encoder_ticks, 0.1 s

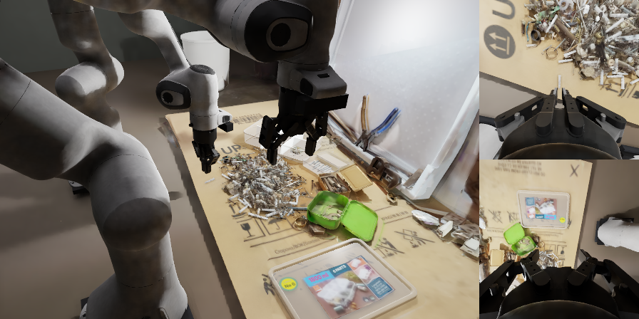R joints 0 -39 0 -153 0 112 45, 329 -303 302, -3 1 -100, -100 1 3, 85. L joints -38 -3 -1 -164 -1 160 -96, 275 83 65, -2 1 -100, 23 -97 -1, 11. Camera -20 -766 647, 38 76 -53, 90 -44 0
2046,1599,2051,311,2052,3317,2563,85,1616,2014,2037,184,2036,3866,955,11

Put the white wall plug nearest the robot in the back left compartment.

2046,1599,2051,311,2052,3317,2563,85,1613,2029,2029,176,2047,3900,922,11
